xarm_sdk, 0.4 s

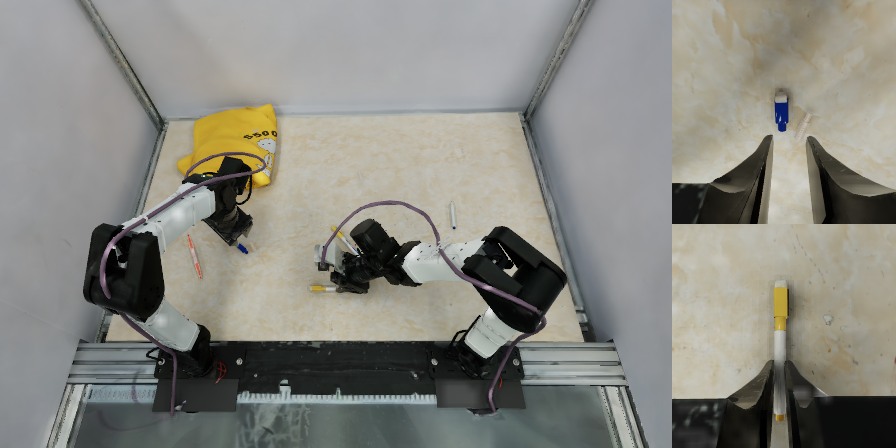R 171 -7 24, -1 76 -65, 100 -1 -3, 8. L 292 244 61, 23 24 -94, 76 -65 2, 24. Camera -186 -51 941, 50 5 -86, 1 -100 -5
right.set_servo_cartesian([171.5, -6.9, 23.8, -177.7, -49.4, 87.7])
right.set_gripper_position(77)
left.set_servo_cartesian([291.8, 244.3, 60.5, 178.8, -19.7, 49.9])
left.set_gripper_position(233)

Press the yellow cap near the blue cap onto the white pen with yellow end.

right.set_servo_cartesian([170.0, -10.6, 19.1, -178.8, -48.8, 88.5])
right.set_gripper_position(0)
left.set_servo_cartesian([290.3, 249.7, 55.2, 179.7, -19.8, 49.6])
left.set_gripper_position(239)
